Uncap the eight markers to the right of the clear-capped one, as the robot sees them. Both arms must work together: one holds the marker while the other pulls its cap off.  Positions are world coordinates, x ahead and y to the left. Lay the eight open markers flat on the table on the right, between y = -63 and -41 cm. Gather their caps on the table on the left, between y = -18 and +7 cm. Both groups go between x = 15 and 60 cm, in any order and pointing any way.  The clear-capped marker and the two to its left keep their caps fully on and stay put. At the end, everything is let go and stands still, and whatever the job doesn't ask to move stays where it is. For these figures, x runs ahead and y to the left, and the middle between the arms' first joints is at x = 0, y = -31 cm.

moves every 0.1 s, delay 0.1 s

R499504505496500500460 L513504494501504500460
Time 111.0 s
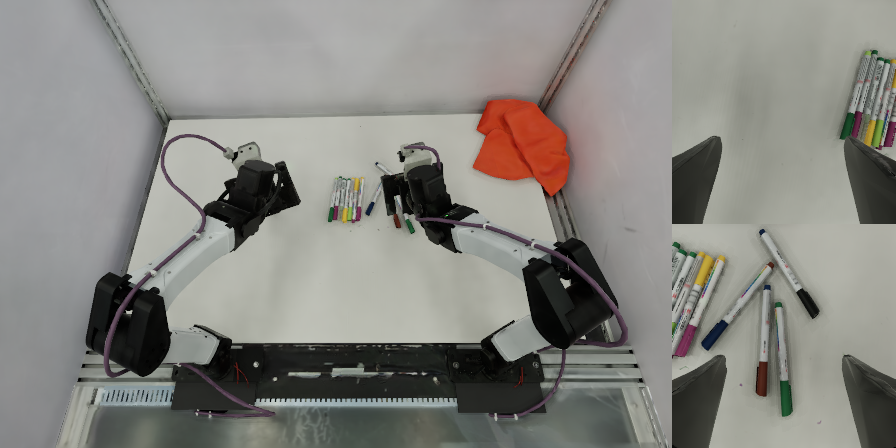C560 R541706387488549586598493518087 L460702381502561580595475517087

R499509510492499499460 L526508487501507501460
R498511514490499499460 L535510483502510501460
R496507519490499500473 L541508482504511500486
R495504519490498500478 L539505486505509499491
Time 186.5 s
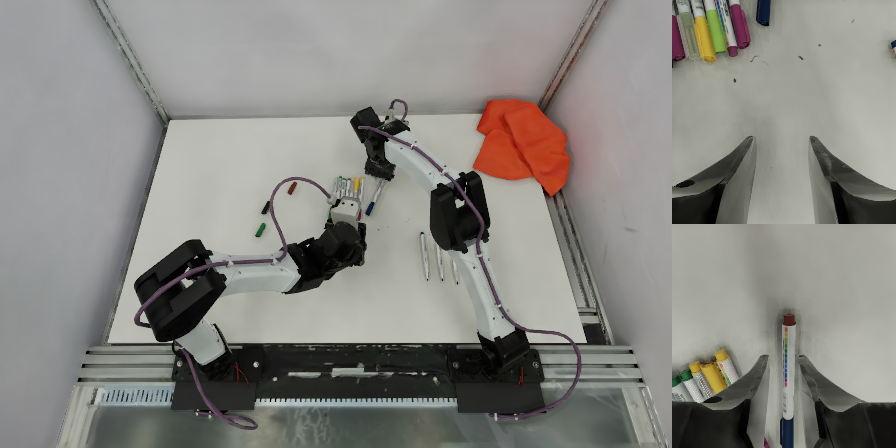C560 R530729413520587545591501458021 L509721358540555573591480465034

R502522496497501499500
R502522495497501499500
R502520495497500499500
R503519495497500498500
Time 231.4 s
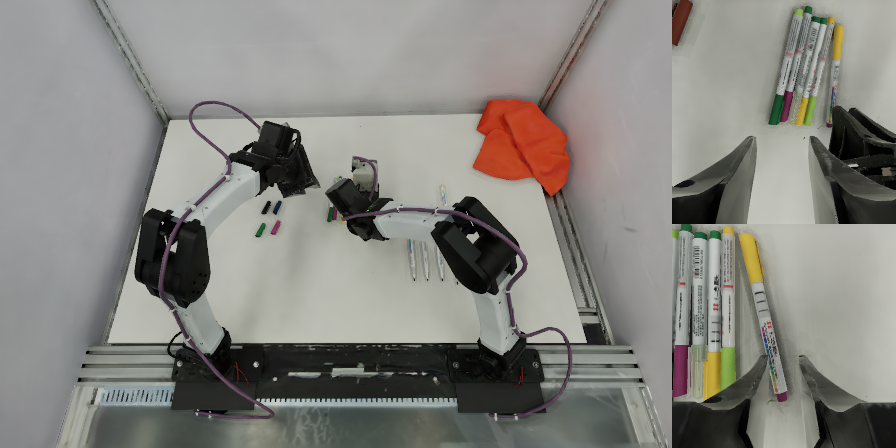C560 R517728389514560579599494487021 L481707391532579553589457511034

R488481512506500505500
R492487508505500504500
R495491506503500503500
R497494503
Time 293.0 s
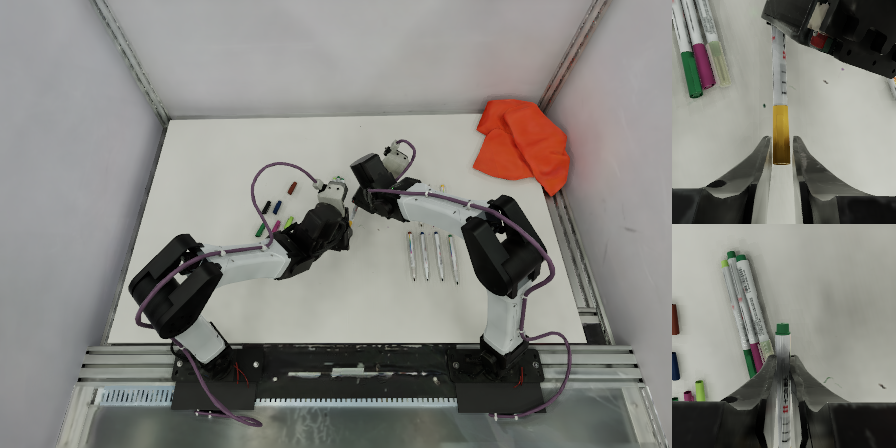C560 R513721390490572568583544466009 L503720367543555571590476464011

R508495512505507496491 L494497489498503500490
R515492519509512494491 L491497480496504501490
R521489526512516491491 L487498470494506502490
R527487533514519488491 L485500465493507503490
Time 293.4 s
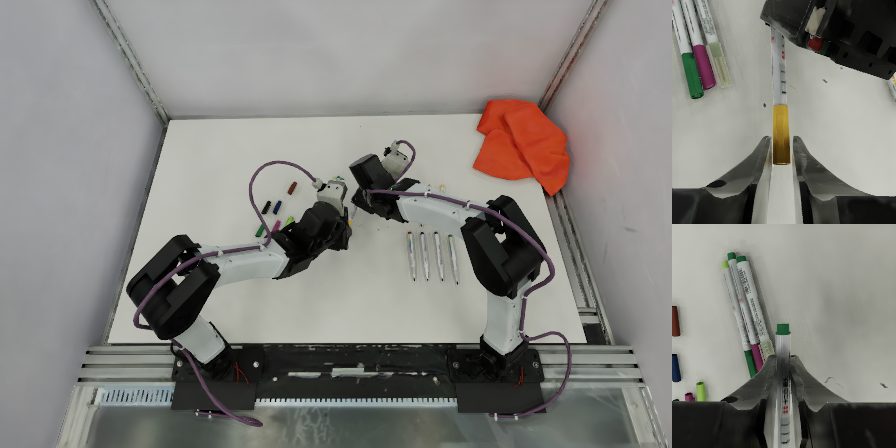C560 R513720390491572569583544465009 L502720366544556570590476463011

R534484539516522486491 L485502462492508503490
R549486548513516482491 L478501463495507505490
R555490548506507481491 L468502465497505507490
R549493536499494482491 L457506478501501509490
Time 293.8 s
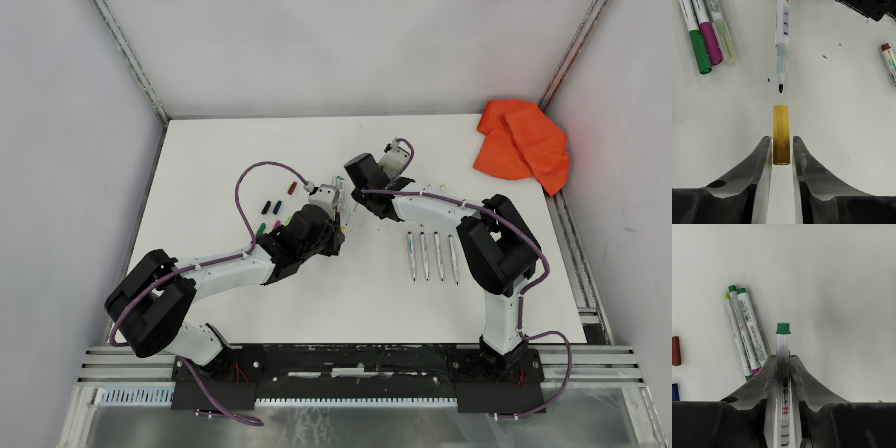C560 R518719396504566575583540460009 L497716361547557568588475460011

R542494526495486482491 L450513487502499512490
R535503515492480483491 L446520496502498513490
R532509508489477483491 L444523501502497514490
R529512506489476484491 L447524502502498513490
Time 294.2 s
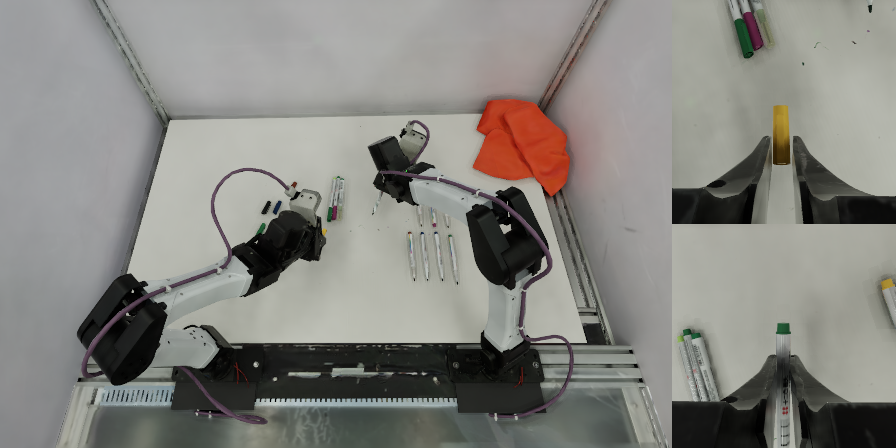C560 R532719403508569572591525466009 L485716359542556572590483461011

R528515505489476484491 L453522502503499511490
R519512504492481488491 L468517500503501508490
R513515504492482489491 L477518499503501507490
R509516504493484490491 L484518499504502506490
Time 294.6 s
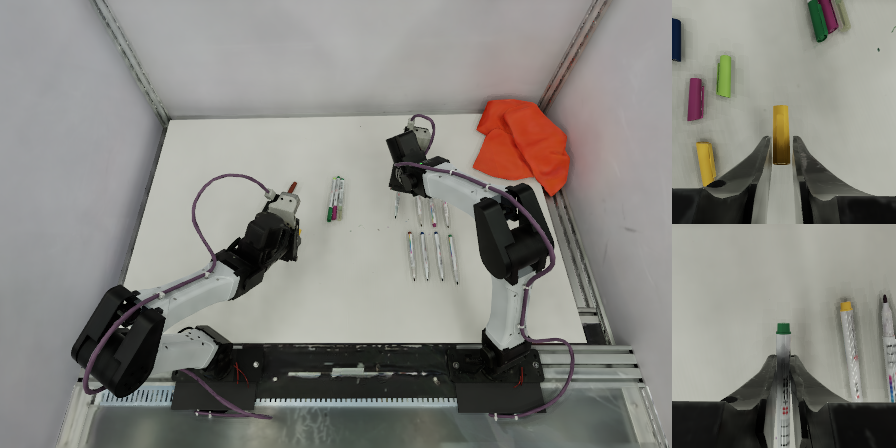C560 R541723403504576565598511481009 L471721363533558575593493465011

R508516505493486491491 L484521499503501505490
R507512506495488492491 L484522498502500505490
R507508509498492495491 L488522498500500504490
R507504510500495497491 L492520496
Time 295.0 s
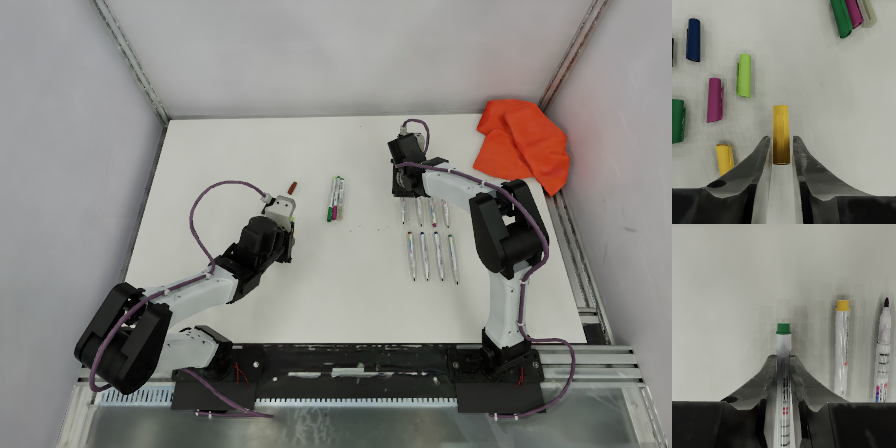C560 R543729401502580559600502493009 L467724364531555577593499464011

R506504511501497499491 L494519495
R506506511 L493519493
R506508511 L493519493
R506510510 L493519493
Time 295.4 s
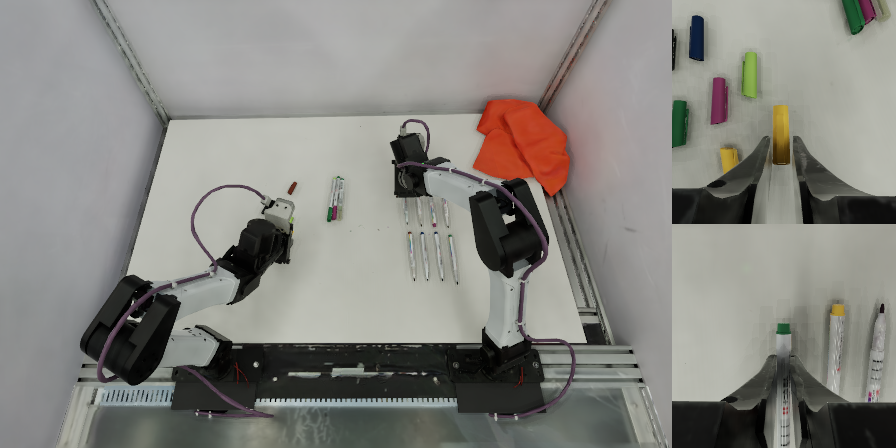C560 R544730402502581559600501496009 L465727365531554578593500464011

R506510508 L494519492
R505510506 L496516491
R505508505 L497513491
R504506505 L497511491
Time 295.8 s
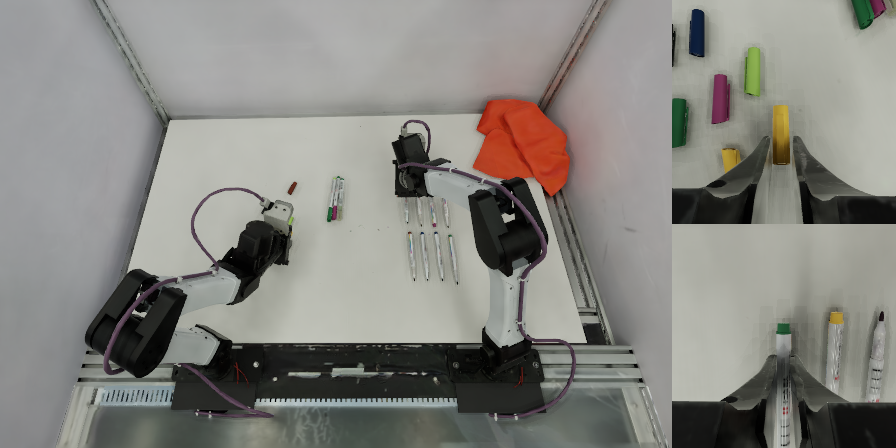C560 R544731403501580559600501497009 L464729365531554578593500464011

R504506505 L496512491497500501490
R505506505 L496513490496500501490
R504505504 L496512491496500501490
R503503503 L498507494
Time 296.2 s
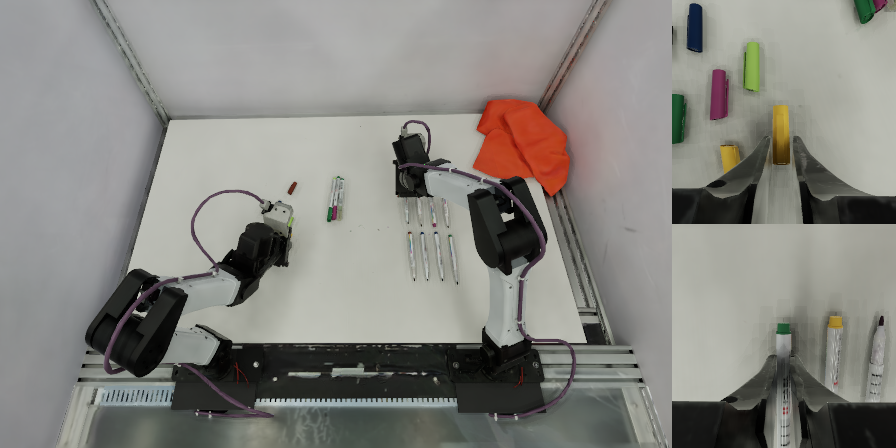C560 R545733404501580560600501497009 L464730364531555578593500463011

L499504497
R499499501 L499503498
L499503498
L499502498
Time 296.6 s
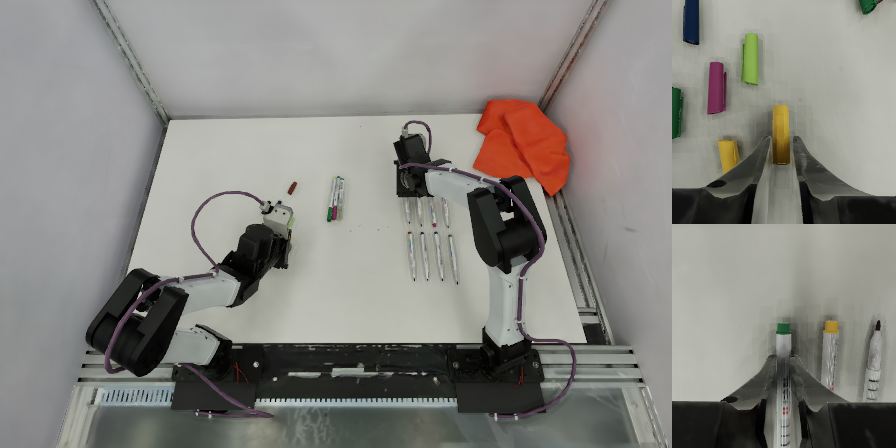C560 R546733404502580560600500497009 L464731363531556577593500463011

L499502498
L499501499
hold
hold
hold
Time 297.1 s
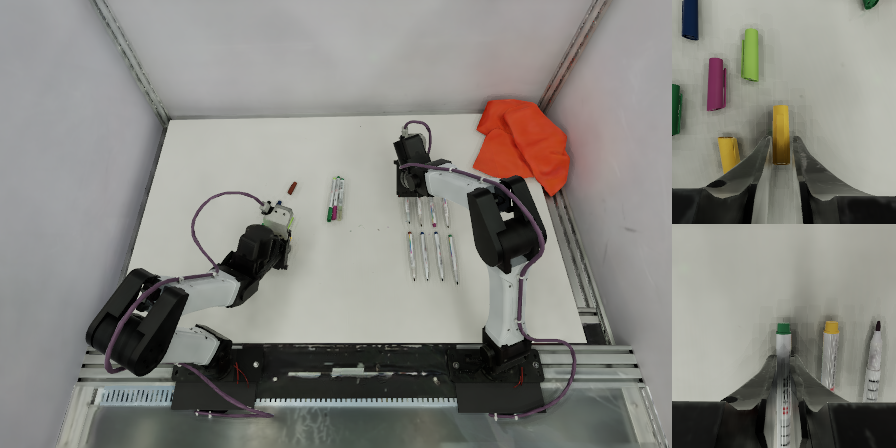C560 R546733404501580560600500497009 L463732363530557577593500463011

hold
hold
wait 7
R500499500500500500514 L501499501501500500514
R500499500500500500513 L501498501501500500512
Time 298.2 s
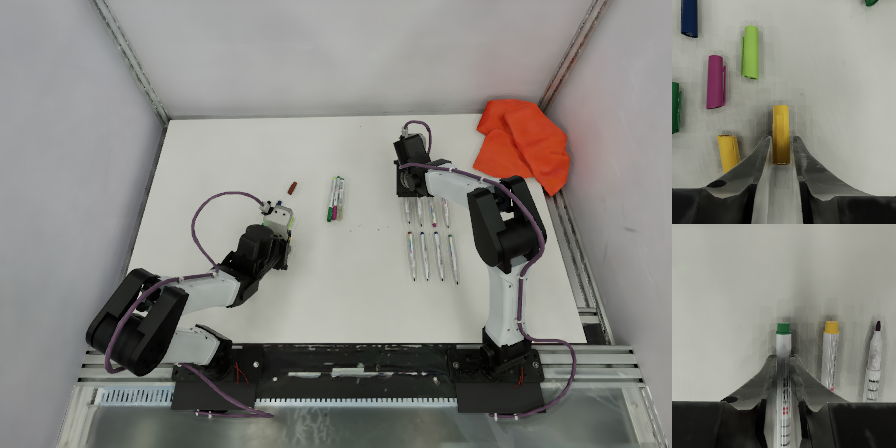C560 R546733404501580560600500497010 L463732363530557576593500463011

R500499500500500500512 L501499501501500500511
hold
hold
hold
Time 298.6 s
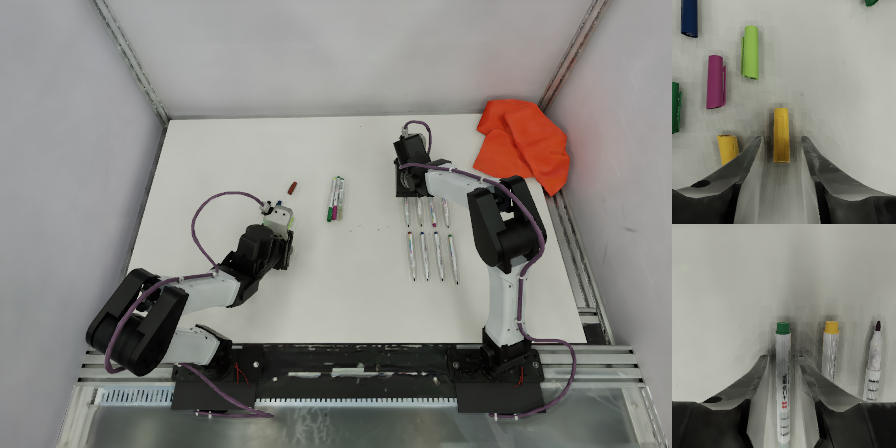C560 R546733404501580560600500497021 L463732363530557576593500463022

R500479500 L500479501
R500459500 L500459501
R500437501 L501437501
R498416504503500501500 L501426502
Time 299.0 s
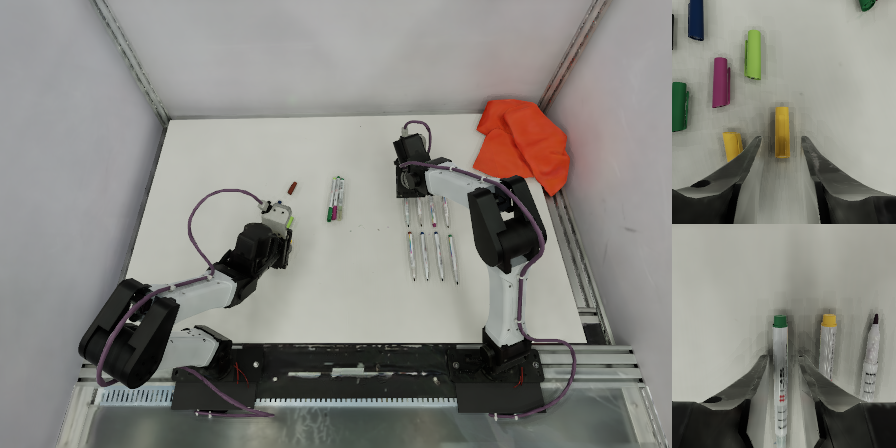C560 R546732403503582557600499497021 L463726363531555578593500463022

R499427503504500501500 L498456496496500502500
R500449498503500501500 L495491490491500504500
R503476494 L493516487489500506500
R503491493 L495517490491500505500
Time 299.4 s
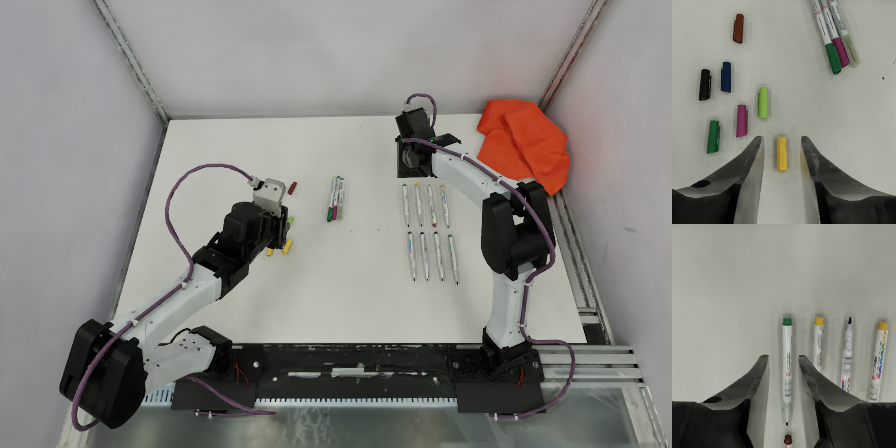C560 R545714406501580561600500497021 L464707365532550580593499463022

R502491497 L497509494495500503500
R500489499 L499505497497500502500
R500488501 L499503499
R499488503
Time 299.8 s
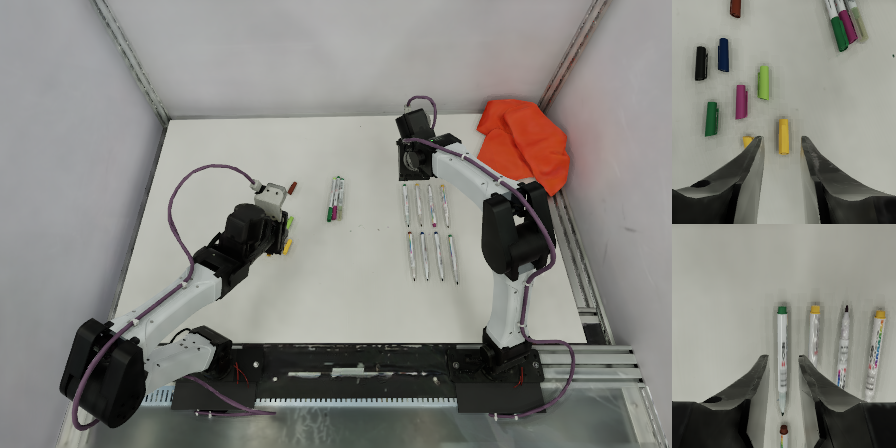C560 R546715404502582558600499497021 L463711363530556577593500463022

R499488504503501501500 L501498501
R498489503503500501500 L501496502
R499492502 L501495502
R500496501 L501495502
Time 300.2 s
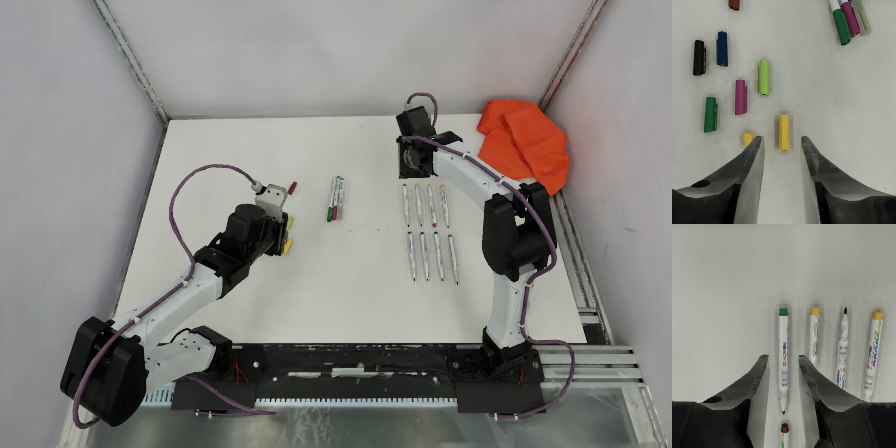C560 R546713404502581559600500497021 L463712363530557576593500463022

L501496502
R500502501 L501497501
R500502501
R500502500
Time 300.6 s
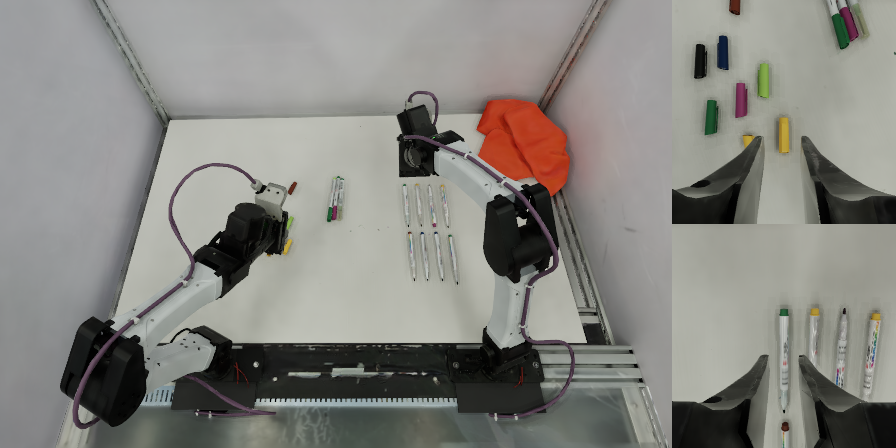C560 R546711404502580560600500497021 L463711363530557577593500463022

R500502500
R501502500
R501502500
R500502500
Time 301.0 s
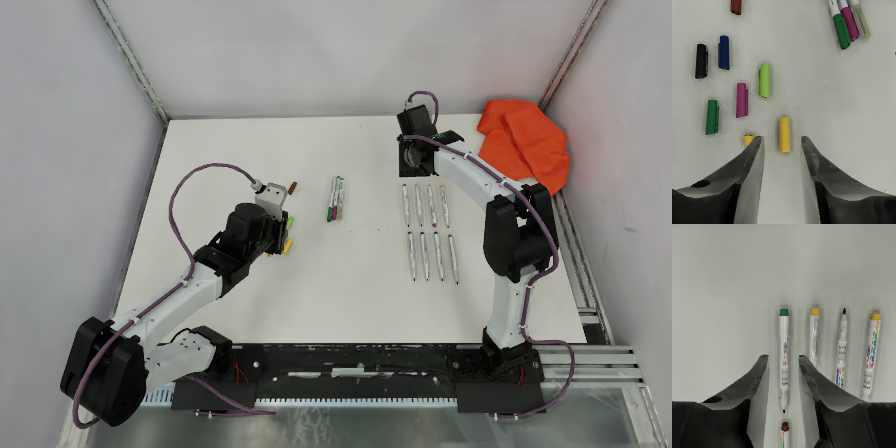C560 R546711404502580560600500497021 L463711363530557577593500464022

R500502500
R500502500
R501502501
R500502500
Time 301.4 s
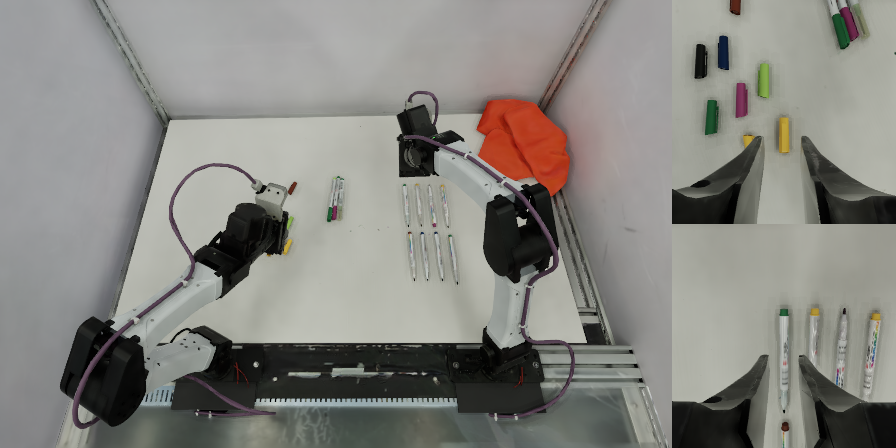C560 R546711404502580560600500497021 L463711363530557577593500463022

R500502500
R500502500
R501502500
R500502500
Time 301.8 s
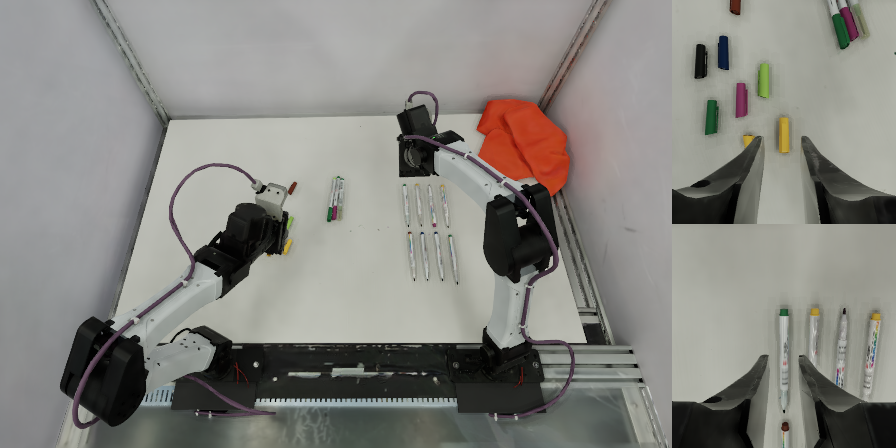C560 R546711404502580560600500497021 L463711363530557577593500463022

R500502500
R500502500
hold
R500502500
R500502500
R500502500
R501502500
done
